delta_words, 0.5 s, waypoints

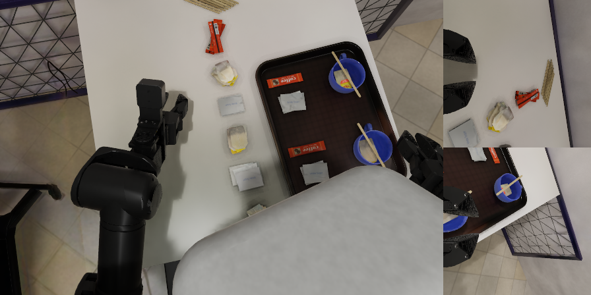R 421 721 166, 7 64 77, 98 11 -19, 25. L -119 786 280, 10 67 73, 99 -1 -12, 26. Camera 875, 0 98 19, 100 0 0

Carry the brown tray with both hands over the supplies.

R right 32 down 46 near 91 tipnear 9 cw 31 tipleft 13 close 1 L right 170 up 6 away 85 tipnear 13 cw 18 close 1
